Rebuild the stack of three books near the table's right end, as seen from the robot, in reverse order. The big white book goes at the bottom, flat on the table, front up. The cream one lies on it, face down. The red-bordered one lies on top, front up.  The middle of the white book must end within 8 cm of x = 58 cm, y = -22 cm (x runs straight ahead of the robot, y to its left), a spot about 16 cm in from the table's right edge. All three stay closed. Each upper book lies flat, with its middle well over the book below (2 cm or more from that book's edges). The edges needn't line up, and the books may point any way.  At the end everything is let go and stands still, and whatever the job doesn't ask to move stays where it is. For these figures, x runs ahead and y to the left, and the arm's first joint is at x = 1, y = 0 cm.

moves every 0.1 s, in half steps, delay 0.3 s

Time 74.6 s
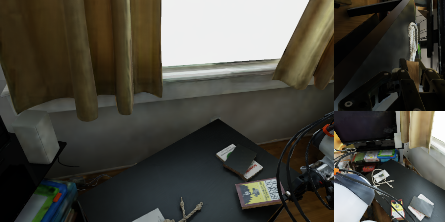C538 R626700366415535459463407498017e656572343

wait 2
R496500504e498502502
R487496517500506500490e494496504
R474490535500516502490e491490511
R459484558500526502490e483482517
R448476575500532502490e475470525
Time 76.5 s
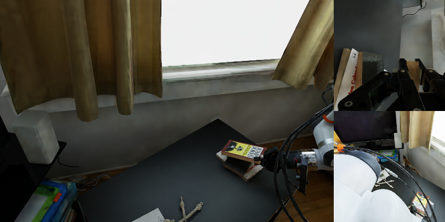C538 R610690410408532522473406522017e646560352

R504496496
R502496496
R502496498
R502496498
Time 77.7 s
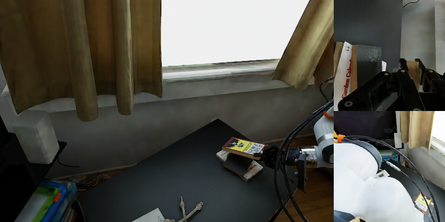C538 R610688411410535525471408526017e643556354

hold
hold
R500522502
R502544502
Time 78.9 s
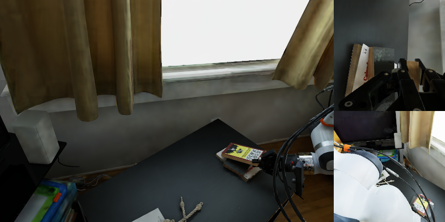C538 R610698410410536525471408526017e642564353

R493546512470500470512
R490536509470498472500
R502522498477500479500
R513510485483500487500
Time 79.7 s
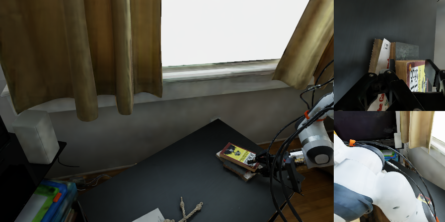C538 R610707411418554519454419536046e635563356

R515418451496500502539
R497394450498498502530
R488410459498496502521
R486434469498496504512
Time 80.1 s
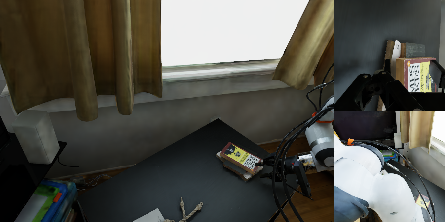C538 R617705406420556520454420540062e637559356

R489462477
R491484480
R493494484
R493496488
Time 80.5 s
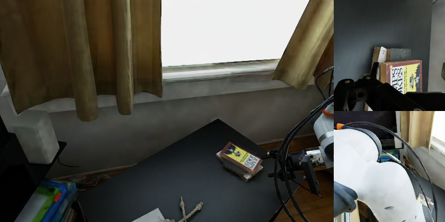C538 R617694403419556520455420539087e638548356

R496496492
R498496496
hold
hold
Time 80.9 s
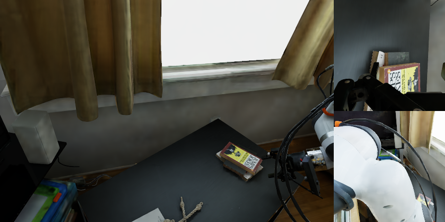C538 R616693401419555520455420540087e638547355

hold
hold
hold
hold
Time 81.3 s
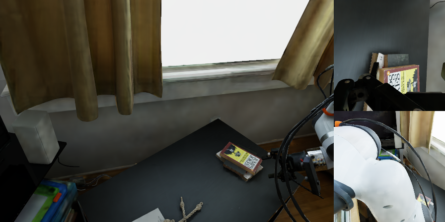C538 R616693400418555518455420539087e638547356

hold
hold
hold
hold
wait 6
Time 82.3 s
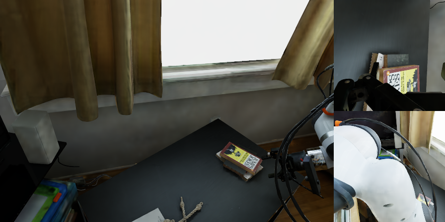C538 R616693400418555518455420539087e637546356

hold
hold
hold
hold
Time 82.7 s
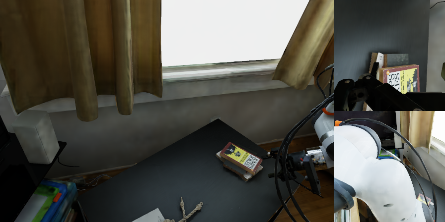C538 R616693401418555518455420540087e637546356

done
